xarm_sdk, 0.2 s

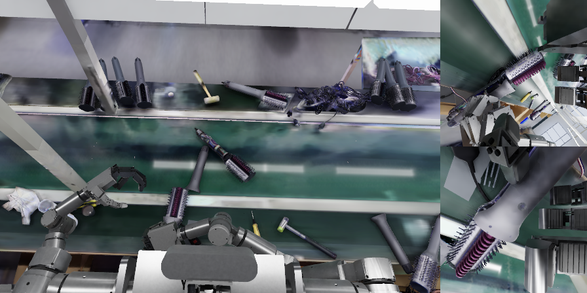R 211 184 73, 39 -4 -92, -14 -99 -2, 30, tips -59 -70 134, -70 -118 137, -37 -113 120, -6 -90 65. L 336 313 190, -53 -66 -53, 83 -55 -14, 66, tips -58 75 134, -70 147 128, -49 175 130, -11 105 32. Camera -14 -9 1227, 48 -1 -87, 3 -100 2
right.set_servo_cartesian([210.7, 184.2, 72.7, -178.6, -23.2, -8.6])
right.set_gripper_position(205)
right.move_thumb(-58.5, -69.7, 133.9)
right.move_index(-70.4, -117.6, 137.2)
right.move_middle(-36.7, -113.0, 120.3)
right.move_ring(-5.5, -90.3, 64.9)
left.set_servo_cartesian([335.8, 312.9, 189.9, -165.3, 57.0, 68.9])
left.set_gripper_position(435)
left.move_thumb(-57.6, 74.6, 134.4)
left.move_index(-69.7, 146.8, 128.0)
left.move_middle(-48.9, 175.4, 130.1)
left.move_ring(-11.1, 104.9, 32.4)

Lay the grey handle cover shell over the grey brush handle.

right.set_servo_cartesian([211.4, 181.6, 67.9, -176.0, -22.2, -9.1])
right.set_gripper_position(195)
right.move_thumb(-58.5, -69.5, 134.0)
right.move_index(-70.4, -117.5, 137.1)
right.move_middle(-36.4, -112.2, 119.5)
right.move_ring(-5.5, -90.3, 64.8)
left.set_servo_cartesian([335.8, 312.8, 190.0, -165.3, 57.0, 68.9])
left.set_gripper_position(442)
left.move_thumb(-57.5, 74.7, 134.3)
left.move_index(-69.4, 146.2, 127.9)
left.move_middle(-48.6, 174.7, 130.0)
left.move_ring(-11.2, 104.9, 32.3)
